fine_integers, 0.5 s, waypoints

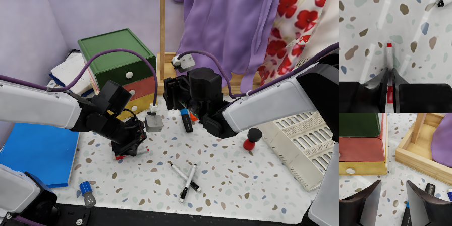R 380 34 120, 82 53 -23, 55 -84 1, 45. L 212 132 18, 20 -51 -84, -93 -36 0, 8. Camera -111 8 568, 66 4 -75, 8 -100 2
37993,3389,11977,-21266,-6479,-16913,4485,21177,13172,1773,22534,-15494,6754,816

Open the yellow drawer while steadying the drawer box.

37967,3393,11981,-21230,-6560,-16853,4413,20030,14748,4702,22918,-15448,5913,0
